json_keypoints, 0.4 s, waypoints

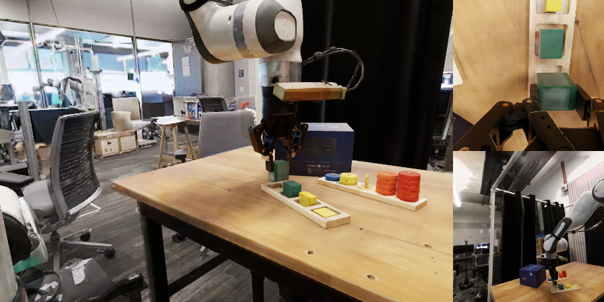R 531 80 62, -1 -1 -100, -96 30 0, 38. Camera 59 -307 224, 63 75 -21, 76 -65 -3
{"arm": {"points": [531.5, 81.8, 182.1, 558.4, 72.0, 62.0, 503.3, 89.0, 62.1]}}

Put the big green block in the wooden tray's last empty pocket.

{"arm": {"points": [531.5, 82.3, 169.2, 540.9, 79.2, 49.1, 521.5, 85.4, 49.2]}}
